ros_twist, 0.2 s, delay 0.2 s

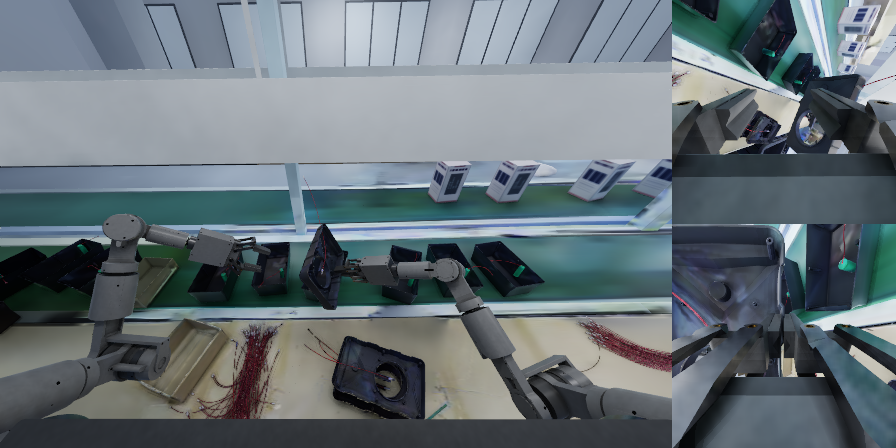R 589 -4 286, 38 78 -49, -17 -46 -87, 3. L 586 255 350, 20 -78 -60, 40 -49 77, 57. Base. Camera 105 1 901, 77 1 -64, 0 -100 -1

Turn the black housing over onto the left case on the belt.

right_twist: {linear: {x: 0.135, y: 0.107, z: 0.011}, angular: {x: 0.74, y: 0.56, z: -0.33}}
right_gripper: {position: 0.000}
left_twist: {linear: {x: 0.043, y: -0.145, z: 0.001}, angular: {x: -0.84, y: 0.23, z: 0.18}}
left_gripper: {position: 0.060}
cmd_vel: {linear: {x: 0.000, y: 0.000}, angular: {z: 0.00}}
